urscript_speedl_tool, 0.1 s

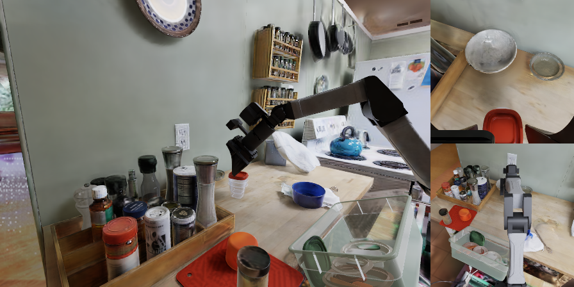R 89 232 682, -62 73 28, 41 0 91, 74. Camera 336, 0 19 98, 100 -1 0

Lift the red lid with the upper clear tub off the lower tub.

speedl(in_tool([-0.030, -0.003, 0.033, 0.02, -0.07, -0.01]), a=5)
rq_move(0)
